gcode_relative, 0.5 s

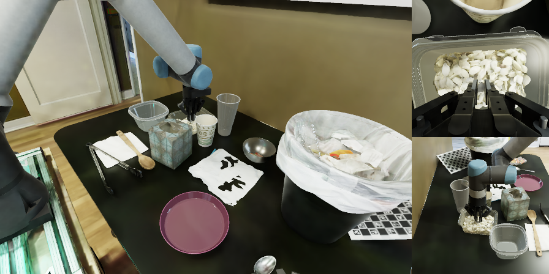R 633 170 61, -1 0 -100, -99 12 1, 10. Camera 133 -492 528, 55 61 -57, 76 -64 5

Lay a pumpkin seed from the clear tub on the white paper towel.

G91 G1 X-7.2 Y-31.9 Z37.0 A0.0 B0.0 C1.3 S0.0
